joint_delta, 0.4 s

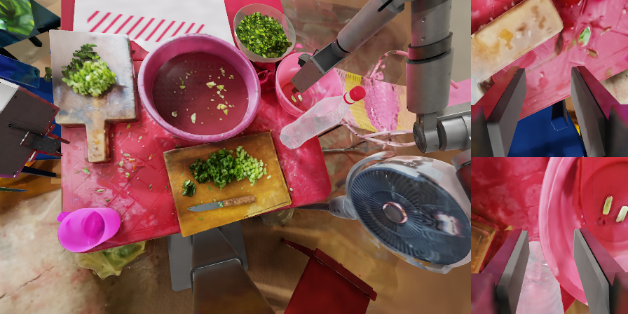R joints 163 -70 -131 -72 54 119 2, 536 -296 173, 7 0 -100, 51 -86 4, 25. L joints -123 -64 140 -115 -46 108 58, 446 325 117, 3 -9 -100, -87 50 -7, 24. Camera 269 37 607, 19 -24 -95, -18 -96 20

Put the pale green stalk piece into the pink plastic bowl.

done
